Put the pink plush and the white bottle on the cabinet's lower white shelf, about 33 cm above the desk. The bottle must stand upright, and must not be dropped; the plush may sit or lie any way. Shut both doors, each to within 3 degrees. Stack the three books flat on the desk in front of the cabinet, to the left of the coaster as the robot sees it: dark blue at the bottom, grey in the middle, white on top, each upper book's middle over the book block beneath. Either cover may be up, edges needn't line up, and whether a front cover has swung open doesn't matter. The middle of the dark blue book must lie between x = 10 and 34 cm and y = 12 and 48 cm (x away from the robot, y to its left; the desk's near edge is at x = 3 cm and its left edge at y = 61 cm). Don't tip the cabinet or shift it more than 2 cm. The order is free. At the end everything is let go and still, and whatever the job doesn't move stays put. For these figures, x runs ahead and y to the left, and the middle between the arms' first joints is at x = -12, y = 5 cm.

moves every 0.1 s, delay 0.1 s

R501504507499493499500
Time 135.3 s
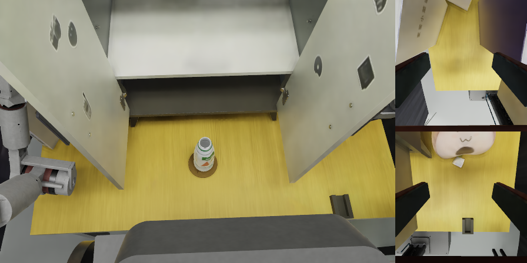C568 R603703340498597525600500505078e629697279 L402700348501600499600500504079e400687295

R502504517500486499500 L501502500
R505508524499480499500 L501502500
R506510530499475498500
R507510531499473497500
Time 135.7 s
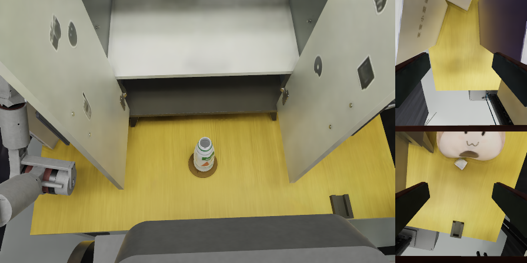C568 R604708348494598521594499535078e634695281 L402700348501600499600500504079e400687295

R506509531499473497500
R506508531499473498500
R505508531499473498500
R506508531499473497500
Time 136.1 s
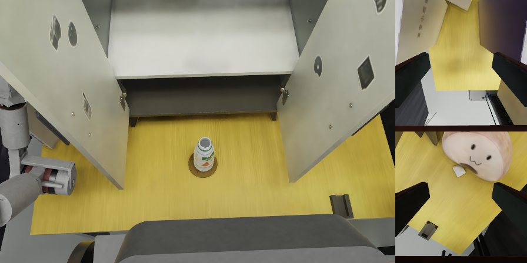C568 R606714360490599513570498572078e640689287 L402700348501600499600499504079e400687295

R505507531499473497500
R505507531498474497500
R504506531499472497500
R504505531499472497500
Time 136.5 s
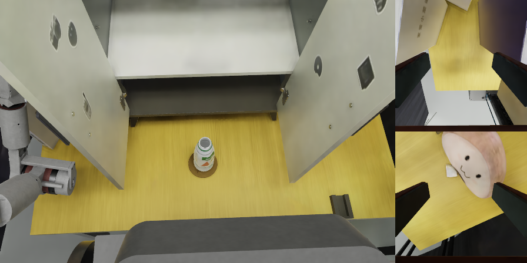C568 R608720372490599505532499595078e641681297 L402700348501600499600499504079e400687295

R504505530499473496500
R503504530499474497500
R502503529499475497500
R501501523500481498500
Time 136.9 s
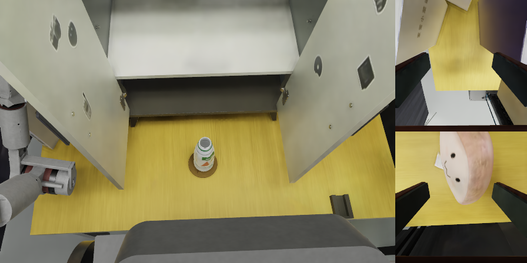C568 R610724384494600498492501600078e639673306 L402700348501600499600499504079e400687295

R499499517500487499500
R498497511501494499500
R498495506e494501503
R498496504e495502501
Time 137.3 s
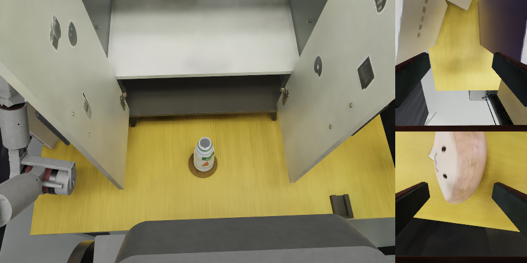C568 R611724388496600497481502598078e637670310 L402700348501600499600499504079e400687295

R496496504
R498496503
R499495503
R499497502
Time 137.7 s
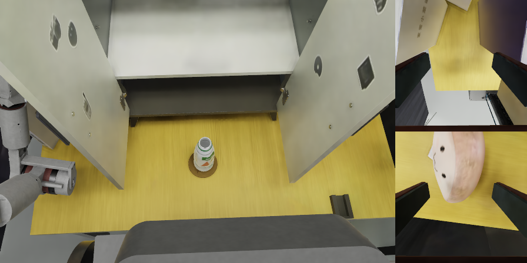C568 R610724388496600498481502598078e636671310 L402700348501600499600499504079e400687295

R499499502
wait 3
R499510499
R499521497500502500500
R499531496499503500500
R499537495499503501500
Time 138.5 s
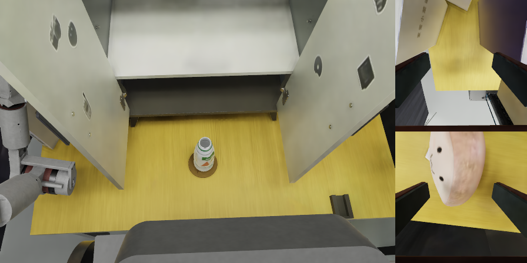C568 R609731388495600498482501598078e636673308 L402700348501600499600499504079e400687295

R499532496
R499526497
R498522498e491511494
R499521498500501500500e491510494
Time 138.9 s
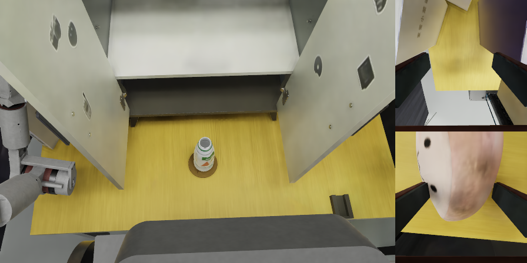C568 R609743387495600498484501599078e634677305 L402700348501600499600499504079e400687295

R497518498
R499516498
R500508500500500500460
R500502499500500500460
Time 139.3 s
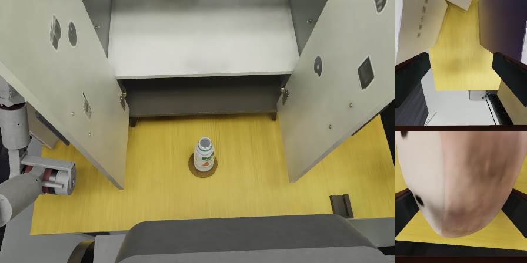C568 R609749386494600498485501599073e632680304 L402700348501600499600499504079e400687295

R500501500500500500460
R500501500500500500460
R500500500500500500460
R500501500500500499460
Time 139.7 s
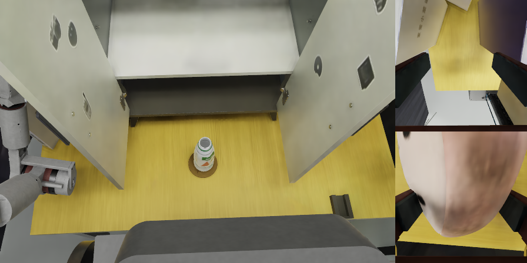C568 R609749386494600498485501599070e632680304 L402700348501600499600499504079e400687295

hold
hold
hold
hold
R507499499500505503490
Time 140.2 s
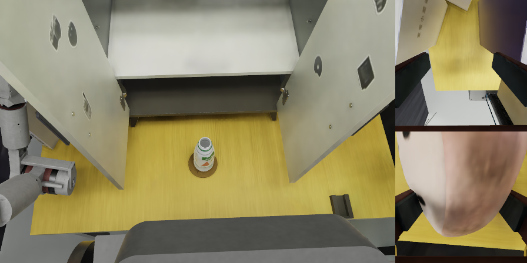C568 R609749386495600499485501599070e633680303 L402700348501600499600499504079e400687295

R514498498500510505490
R512501497500518509490
R506502496500524513490
R504502495502525515490
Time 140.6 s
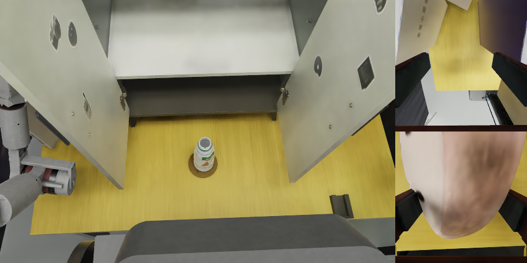C568 R612748386481598502511500599069e637683298 L402700348501600499600499504079e400687295

R504502495504525515490
R505502494505525515490
R505502494507524515490
R505503494508524514490
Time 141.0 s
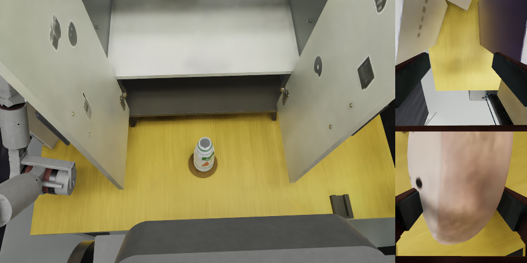C568 R613747386462590521548500588068e641690282 L402700348501600499600499504079e400687295

R506503494509524514490
R505503493512523513490
R505504493513522512490
R504504492514521511490
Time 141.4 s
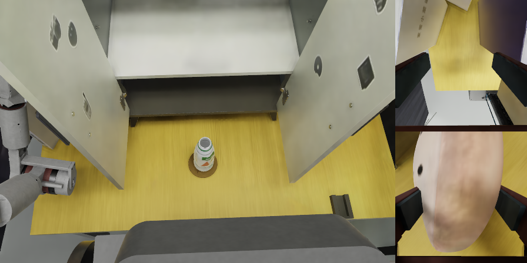C568 R615746385457574552577500564068e638700258 L402700348501600499600499504079e400687295

R504504492515521510490
R504505491519518511490
R503505491522514511490
R502490486512515507490
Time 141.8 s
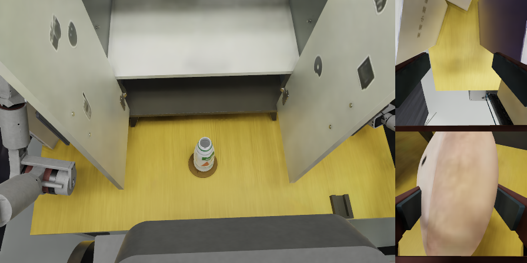C568 R618745384464546581591500541067e625707234 L402700348501600499600499504079e400687295

R500474482502516504490
R498468474502518497490
R498474464501520491490
R495485453503520486490
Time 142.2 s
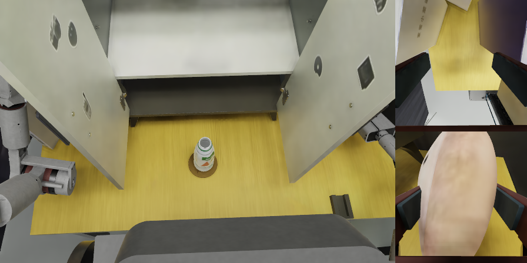C568 R618736372490546588599494515067e606706214 L402700348501600499600499504079e400687295

R492498445506521484490
R491499438506515490490
R490495434506509496490
R494493433506504499490
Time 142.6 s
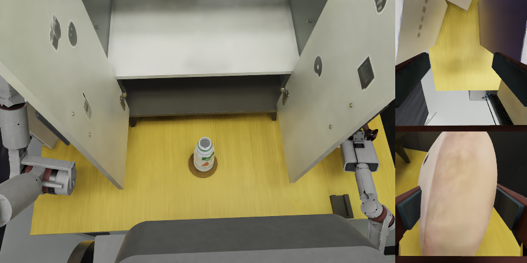C568 R617731348519534592597478488067e589694188 L402700348501600499600499504079e400687295

R493491433506501502490
R494489435506499501490
R495488435506499501490
R494488435506499501490
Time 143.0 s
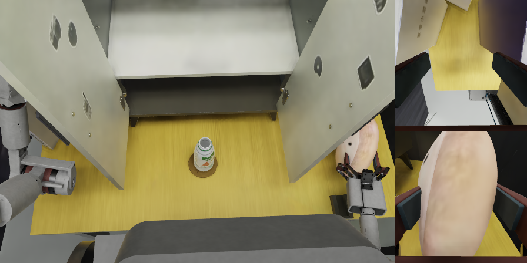C568 R617724321520523595597482484067e607673163 L402700348501600499600499504079e400687295

R494489435506499502490
R490489436506497503490e531445473
R489488437506496503490e524449479
R483487438508492504490
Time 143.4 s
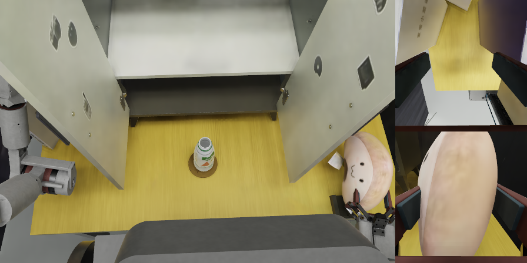C568 R615717293517512598598490484067e625652152 L402700348501600499600499504079e400687295

R475487440509488506490
R467488445510483507490
R461487450512479509490
R457489458512475509490
